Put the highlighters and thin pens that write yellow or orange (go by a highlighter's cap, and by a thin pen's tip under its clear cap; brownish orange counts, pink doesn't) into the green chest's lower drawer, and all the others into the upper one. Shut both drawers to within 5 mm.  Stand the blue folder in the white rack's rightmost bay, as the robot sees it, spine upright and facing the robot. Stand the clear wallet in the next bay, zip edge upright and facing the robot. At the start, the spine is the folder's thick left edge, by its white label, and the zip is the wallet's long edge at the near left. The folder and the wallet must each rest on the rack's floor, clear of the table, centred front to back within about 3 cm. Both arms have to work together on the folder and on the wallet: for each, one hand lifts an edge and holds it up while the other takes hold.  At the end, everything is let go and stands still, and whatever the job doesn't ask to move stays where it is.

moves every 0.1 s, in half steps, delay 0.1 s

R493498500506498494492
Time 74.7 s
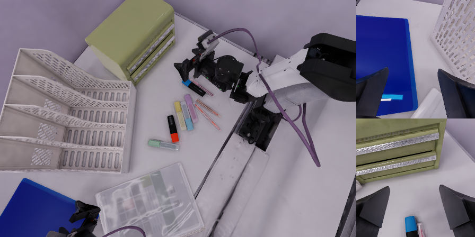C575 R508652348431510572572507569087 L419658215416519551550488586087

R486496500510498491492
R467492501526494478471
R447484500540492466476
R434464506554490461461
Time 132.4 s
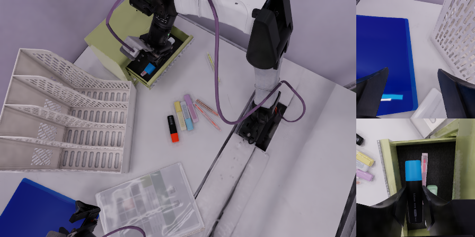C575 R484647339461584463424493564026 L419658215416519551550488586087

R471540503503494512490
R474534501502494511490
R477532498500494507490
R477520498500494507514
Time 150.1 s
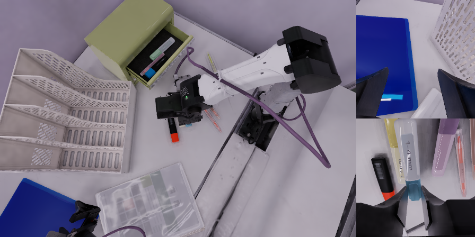C575 R511670294494597524598501521022 L419658215416519551550488586087

R498368562495526503490
R498376562494526502490
R499382559493524500490
R495398564489526502490
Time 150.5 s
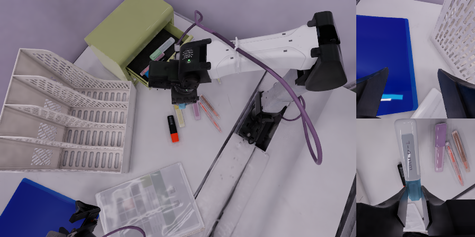C575 R506650306491596525600508506022 L419658215416519551550488586087

R492414570488530501490
R486444582486538500490
R477464588482546502490
R467480595482552505490
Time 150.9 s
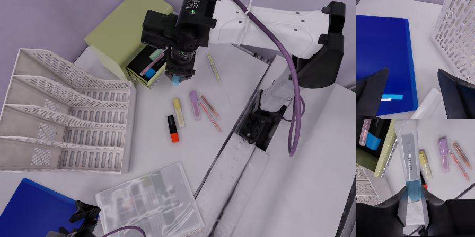C575 R501636321490596525598514487022 L419658215416519551550488586087

R459484600481556511490
R451486606482558512490
R448488605481560515490
R456506581485550513490
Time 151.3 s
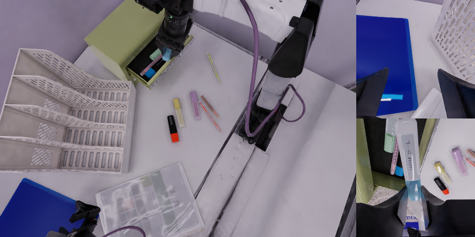C575 R494633341491597522589518459022 L419658215416519551550488586087

R466524557485540510490
R479548522487524506490
R474558508490514507490
R474568501493506507490
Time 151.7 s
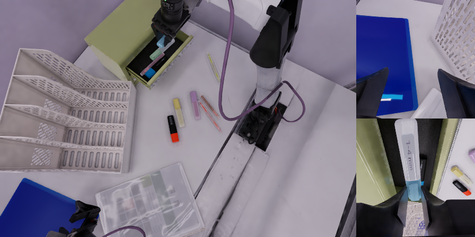C575 R491636352492598520579518441022 L419658215416519551550488586087

R477574498493504504490
R478566500496502505490
R477556501497502507490
R478548500496502505490
